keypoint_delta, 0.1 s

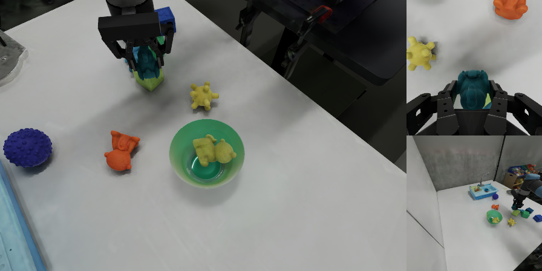R -120 405 387, 0 100 0, -99 0 -15, 46. Camera 533, 1 89 45, 100 -1 0

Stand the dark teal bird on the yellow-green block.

R480508545461499493540499506
